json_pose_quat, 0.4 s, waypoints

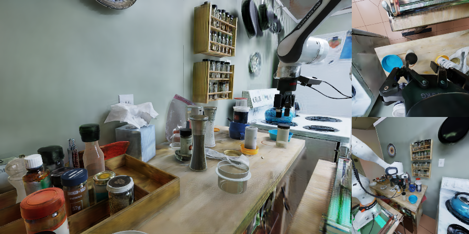R 288 -192 151, 2 4 -100, 19 98 4, 72. Camera 79 723 301, 68 -70 -19, -72 -70 0
{"arm": {"position": [0.288, -0.192, 0.151], "rotation": [0.006, 0.094, 0.995, 0.021], "gripper": 0.072}}

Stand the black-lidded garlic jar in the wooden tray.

{"arm": {"position": [0.283, -0.215, 0.141], "rotation": [-0.001, 0.095, 0.995, 0.002]}}
